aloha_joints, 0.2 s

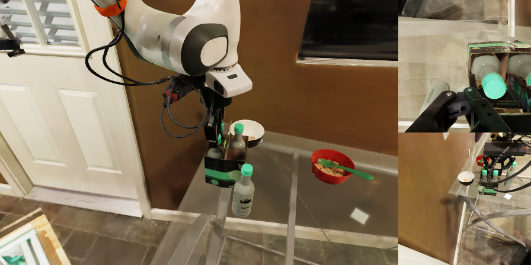R joints -3 7 8 -132 -3 140 65, 525 45 161, 0 0 -100, 84 54 0, 43. Camera 150 -310 585, 53 58 -62, 74 -68 -1
[-0.059, 0.120, 0.143, -2.298, -0.050, 2.439, 1.142, 0.50]

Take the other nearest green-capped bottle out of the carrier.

[-0.059, 0.120, 0.143, -2.298, -0.050, 2.439, 1.142, 0.05]
